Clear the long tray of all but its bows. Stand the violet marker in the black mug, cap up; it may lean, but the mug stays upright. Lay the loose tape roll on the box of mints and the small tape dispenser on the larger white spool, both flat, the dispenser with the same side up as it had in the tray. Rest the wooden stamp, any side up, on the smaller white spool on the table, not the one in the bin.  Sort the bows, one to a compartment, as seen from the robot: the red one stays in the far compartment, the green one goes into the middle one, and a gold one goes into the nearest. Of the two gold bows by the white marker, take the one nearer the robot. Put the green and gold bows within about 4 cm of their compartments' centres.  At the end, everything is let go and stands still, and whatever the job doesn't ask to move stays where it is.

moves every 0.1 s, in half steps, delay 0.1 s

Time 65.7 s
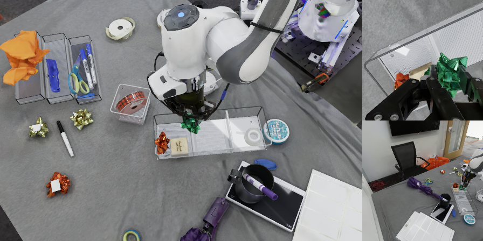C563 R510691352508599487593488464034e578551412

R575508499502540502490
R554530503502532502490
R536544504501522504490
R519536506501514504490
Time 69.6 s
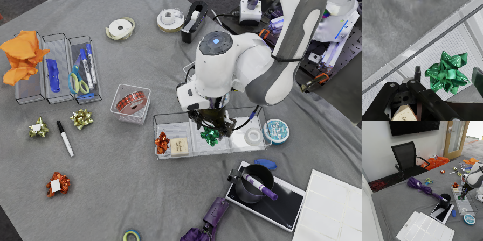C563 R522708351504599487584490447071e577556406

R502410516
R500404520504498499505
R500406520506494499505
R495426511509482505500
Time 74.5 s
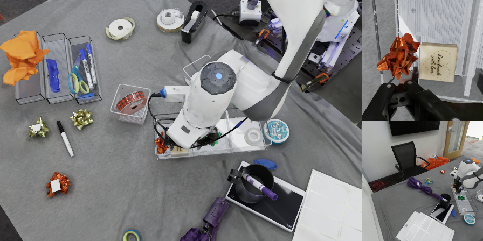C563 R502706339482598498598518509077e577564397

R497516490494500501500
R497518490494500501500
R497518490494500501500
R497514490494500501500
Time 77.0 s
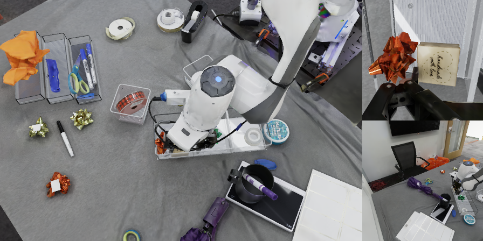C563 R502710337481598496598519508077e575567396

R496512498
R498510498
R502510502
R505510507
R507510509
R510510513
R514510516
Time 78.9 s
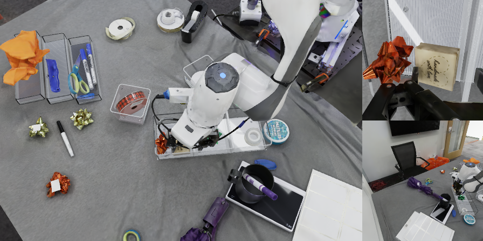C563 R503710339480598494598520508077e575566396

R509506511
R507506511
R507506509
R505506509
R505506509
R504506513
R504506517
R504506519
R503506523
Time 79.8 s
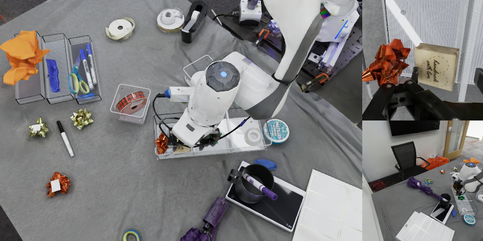C563 R504710340480598494598520508077e575565397

R503506523
R503506525
R502506518
R502504514
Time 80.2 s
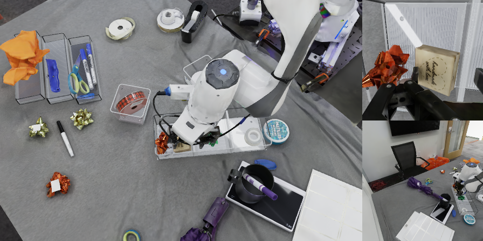C563 R504711342481598495598520507077e575565397

R501504508
R500502504
hold
hold
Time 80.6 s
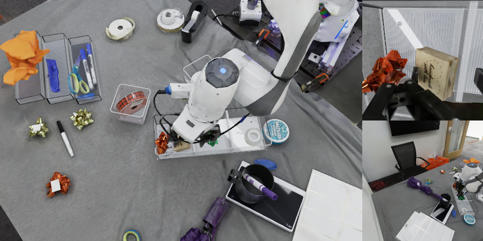C563 R505711343481598495598519507077e575564397

R498496502
R498492502
R498486502
R498480502
R498462502
R500444502
R498422502
R496406500
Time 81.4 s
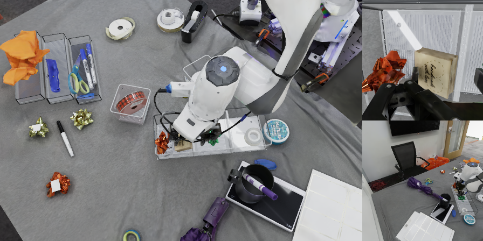C563 R505709344482598496598519507077e576563398

R494406501500504500488
R492414503498508500488
R491436505494522497490
R492454503493536493500
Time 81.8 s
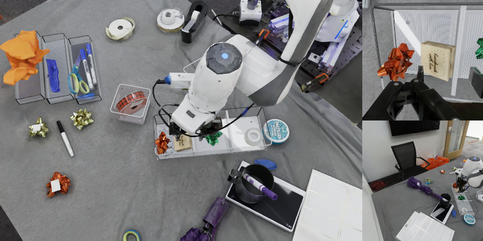C563 R505698344482598495598518505064e579557402

R492468501489548491500
R490476497489554489500
R489476495487556488500
R487476492489558489500
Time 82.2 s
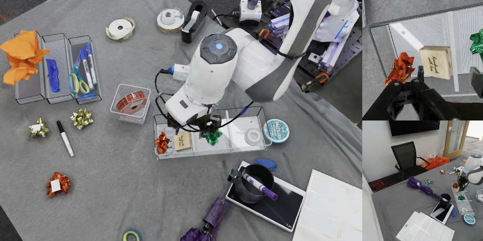C563 R505697346486599495598513485064e580555404

R483474488489558489500
R482474486489558489500
R482474486489558489500
R479474487490558487500
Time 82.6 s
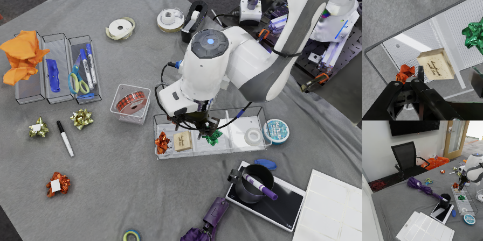C563 R505696347491599493589505455064e579555405

R479474489492558487500
R477474489492558487500
R477476489494558487500
R477478487494558487500
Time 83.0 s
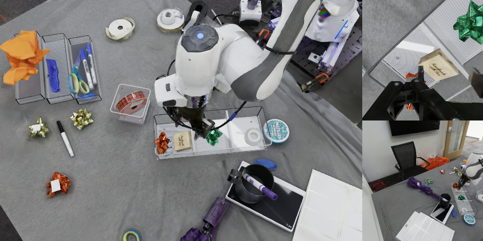C563 R505696347495600491576498435064e579555405

R477478487494558485500
R477480487496558485500
R475480487496558485500
R475482487496558485500
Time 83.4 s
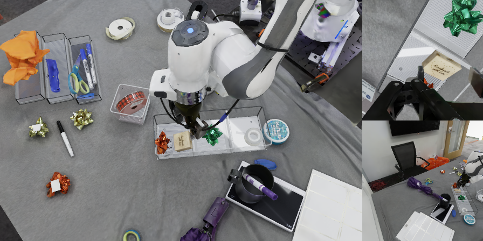C563 R504694348501599489553490416064e578555405

R475484487498558486500
R475486487498558486500
R473486487500558486500
R474488485500556484500
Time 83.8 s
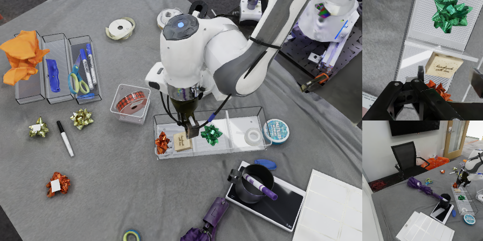C563 R503693349505599487527486405064e578555406

R474490483500550486500
R474492483501542488500
R476494483501528494500
R478494481500518496500
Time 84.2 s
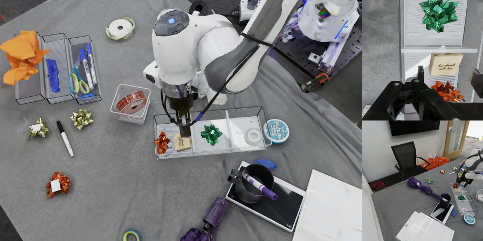C563 R503693349509599486508485401064e578556406

R480494481500512498500
R480494481500508500500
R480494483502506500500
R480494483502506500500
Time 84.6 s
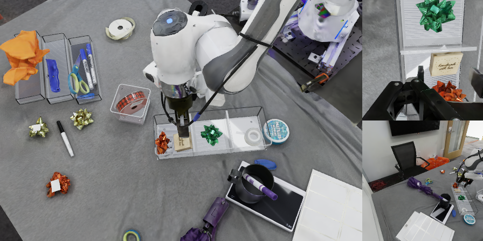C563 R502693349509598485504485401064e577556405

R482494486
R487498488
R493500495
hold
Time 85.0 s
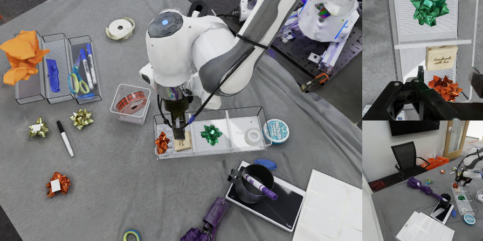C563 R500692346509599485501485401064e577557404

hold
R501500504
R501498504
R502498502
R502498502
R502498502
R502498502
R502498502
R502498502
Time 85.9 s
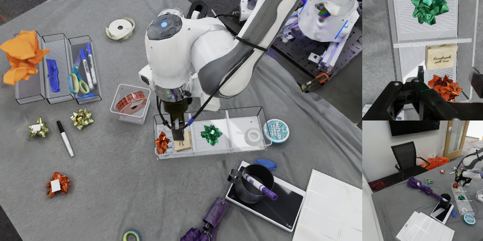C563 R500692346509599486502486401064e577558404

R502498502
R502498502
R502498502
R502498502
R502498500
R502498500
R500506498501498492500
R499514496504494486500
R493524491505490478500
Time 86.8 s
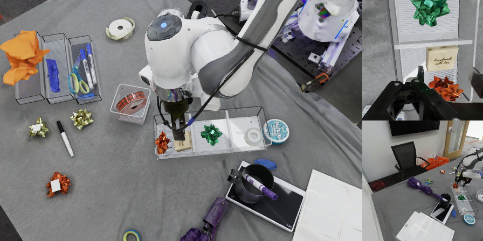C563 R501692347512598487502487401064e576559404

R483536488505488474500
R480546485505490478500
R478554481502492486500
R486560480499492492500
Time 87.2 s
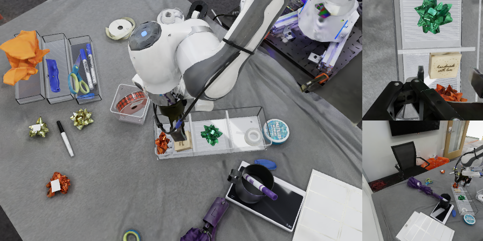C563 R501694347522597491503490401064e573562403

R495558479497494496500
R496544481496494498500
R494536481494494499500
R492530483494496499500
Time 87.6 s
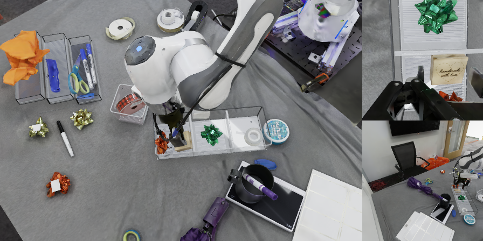C563 R502701347525597493504492400064e570567400

R492528483494496501500
R494530485494496501500
R494532483494496501500
R494534483492496501500
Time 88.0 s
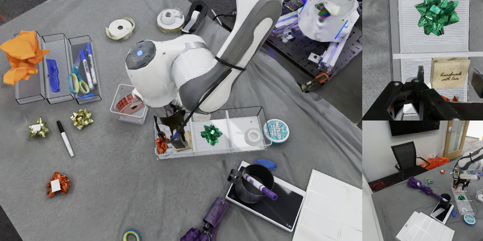C563 R503703347526596494505492400064e569568400

R492534483492496503500
R492534483492498503500
R490530485492498503500
R488524484492498503500
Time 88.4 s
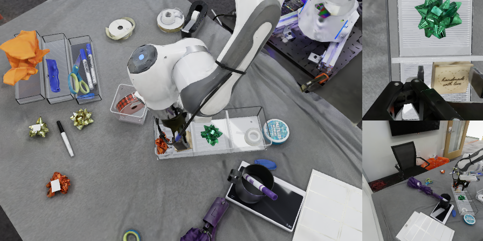C563 R504705347527596494505493400064e569569399

R488520484492498503500
R486516482492498503500
R486516482492498503460
R486516482492498503460
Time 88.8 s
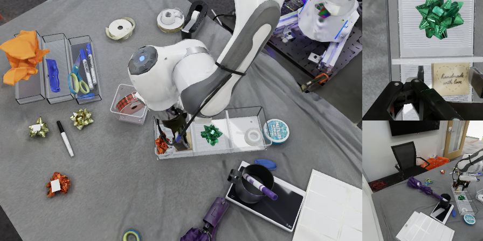C563 R504706347526596494505493400063e569570399

R488516484492498503460
R492512487494498501460
R497512496496500501460
R502512498498500500466
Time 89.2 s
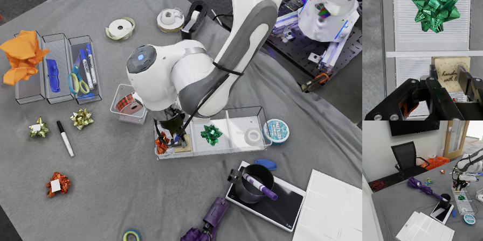C563 R501705345525596492506490401025e568570399

R509514495498500500475
R513518494500500500484
R515520494500500500494
R513514494
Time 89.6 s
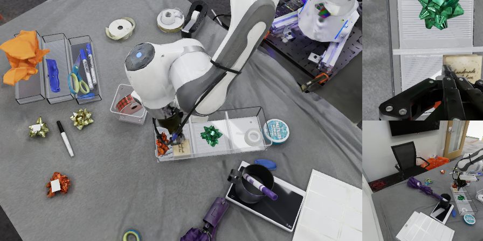C563 R501706346525596491506489401000e567570400

R513512494
R513512494
R513512494
R513512494
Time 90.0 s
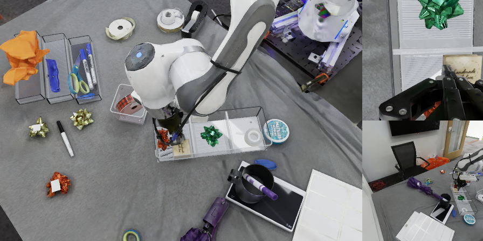C563 R501706346525596491506489401000e567570400

R513512494
R513512494
R513512494
R513512494
R513512494
R513512494
R513512494
R513512496
R513512494
R513512496
R510502497
R508490499
R506470499
R506452499
R508434497500496500540
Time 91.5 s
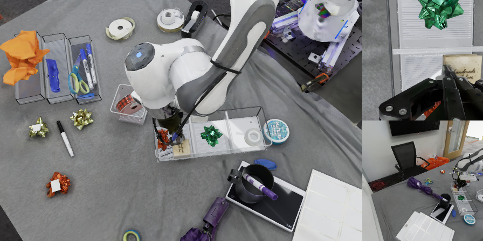C563 R501705345524597491506489401000e568570400

R511422495500492502540
R516432498497478506540
R522448503497464510540
R527466509499454512540
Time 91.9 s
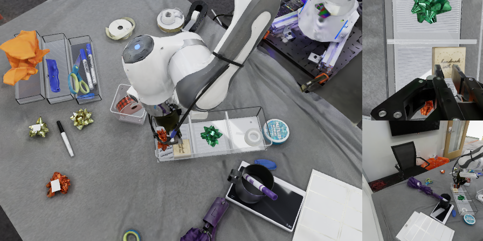C563 R499698342522597488514485402029e569567401

R525476511498450516538
R523482511498448520530
R521482509497446522521
R521482509500446520512
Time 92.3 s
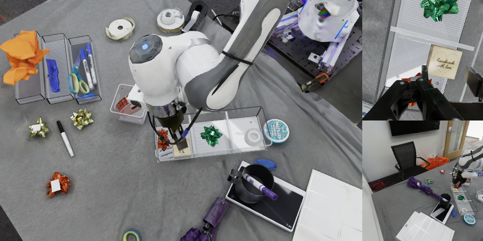C563 R499697341516598490539484409064e570565402

R521480509500446520500
R521480509500446520500
R521480509502444520500
R521482509502444520500
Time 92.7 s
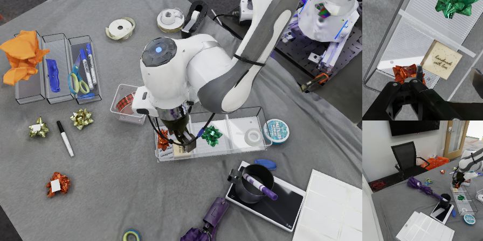C563 R500697340509599491563487423067e572563402

R519482506503444521500
R519482506503444521500
R519482506503446521500
R519480506505446521500
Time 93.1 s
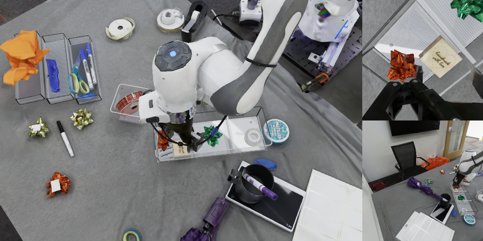C563 R500698338502600492582494443067e573562402

R519480506505446521500
R519480506507444521500
R519480506507444521500
R519480506510444519500
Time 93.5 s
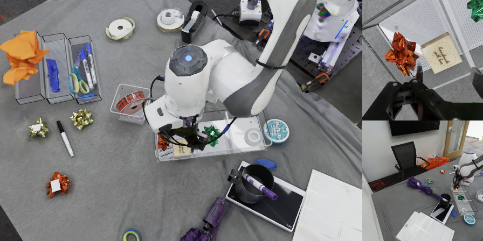C563 R500698337495600493593502463067e574562402

R519482506510444519500
R518480504510446519500
R518480504510446519500
R517480506510454517500
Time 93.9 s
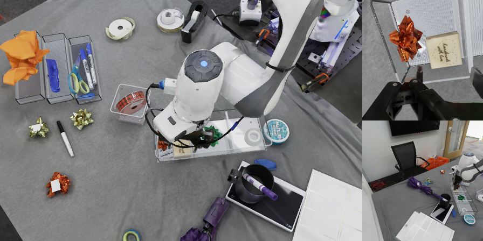C563 R501698335487599494599513493067e575561401

R517480508510460515500
R515480512509474511500
R512480516505484507500
R508478519505492505500
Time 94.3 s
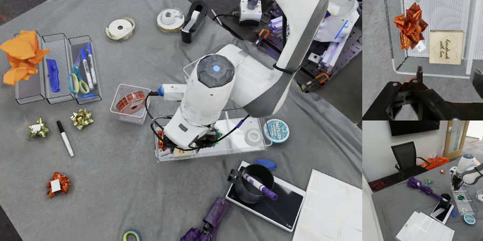C563 R502698333483598494598517508067e576561401

R508478519503494504500
R508478519503496504500
R508478519503496504500
R508480517
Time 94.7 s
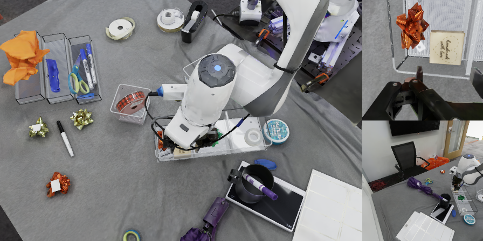C563 R502698334483598494598518510067e576560401

R509486511
R507492505
hold
hold
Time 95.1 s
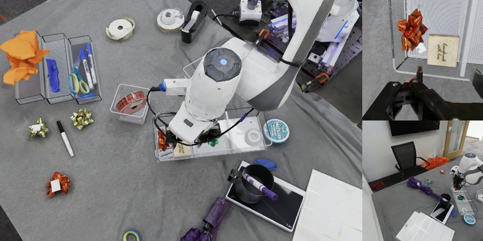C563 R503695336481598495597519512067e578558402

R496506498
R494506497
R494504497
R497504496
R497504496
R497504496
R497504496
R497504496
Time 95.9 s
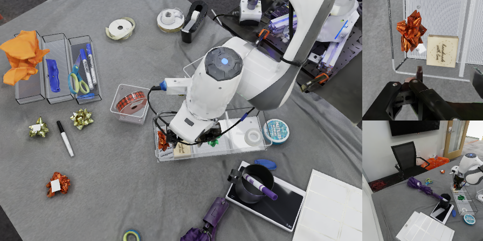C563 R503695336481598495598519511067e579558402

R497504496
R497504496
R497504496
R496502498
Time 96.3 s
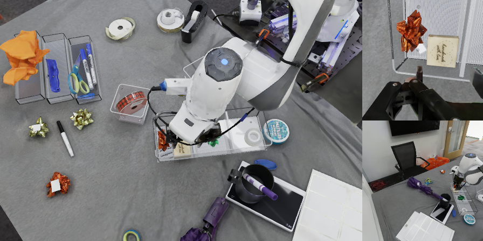C563 R503695336481598495598519511067e578558402

R498502498
hold
hold
hold
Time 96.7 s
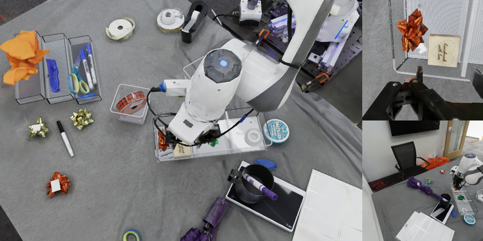C563 R503696336481598495598519511067e578558402

hold
R500508502501500494506
R498518502501500488506
R498526502502500486505
R498530502502500484500
R502532500501498488500
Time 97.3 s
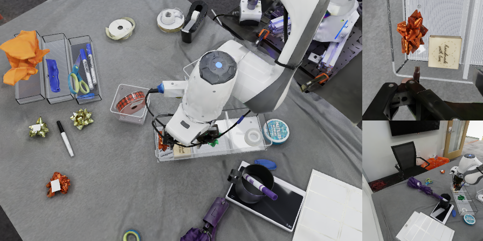C563 R501698336484599496598517509073e576560402

R504532499501498490500
R508530497501496490500
R509528495501496492500
R509520495499496492500
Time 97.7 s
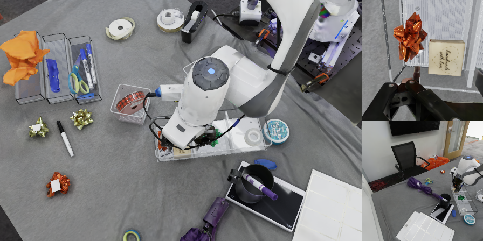C563 R501702336485599497598515509073e573563401

R506516497499498494500
R506514497499498494500
R506514497499498494500
R506516497499498496500
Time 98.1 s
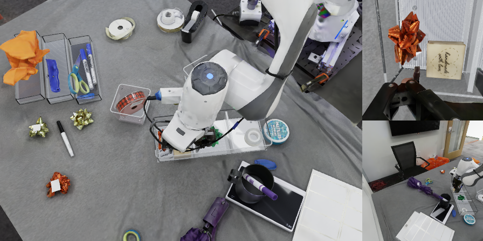C563 R501705336486599497599514510073e572565400

R506516497499498496500
R506516497
R506512497
R505508495
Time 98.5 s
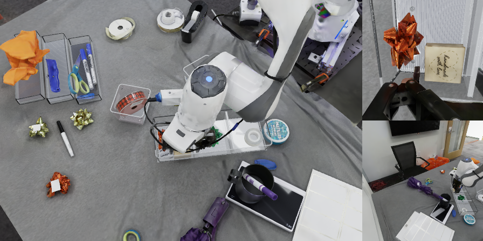C563 R502707337487599498599514510073e572566399

R505504495
R505500495
R505500495
R505500495
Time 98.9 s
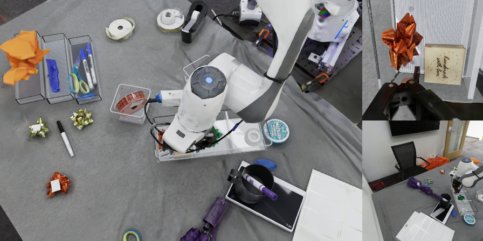C563 R502708337487599498599513510073e572566399

R504500497
R502500496
hold
hold
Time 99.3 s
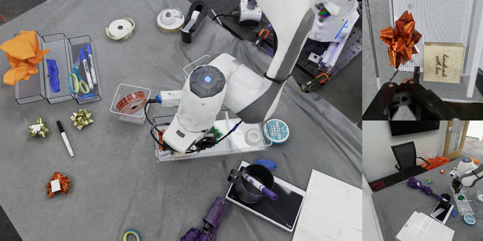C563 R502708336488599496599512510073e572566399

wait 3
R500504500
R500508498
R500510498
R498512498
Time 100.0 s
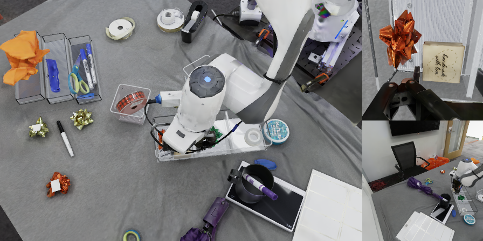C563 R503708336488599496599512511073e572567399

R498512498
R498512498
R502510498
R506508499
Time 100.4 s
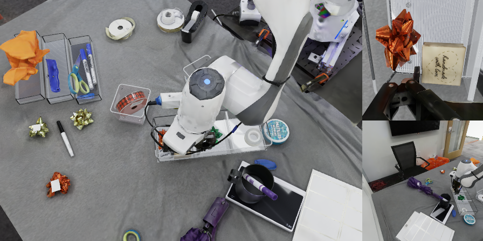C563 R503710336488599496599512511073e571568398

R508504503
R509502507
R511500511
R514500516
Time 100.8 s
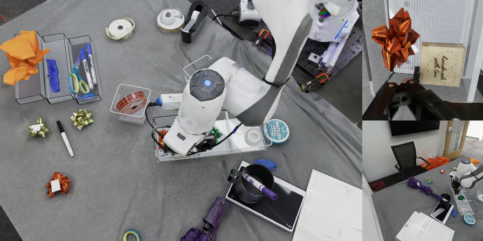C563 R503711336488599496599512511073e571568398

R514498518
R513498522
R513494524
R511492528
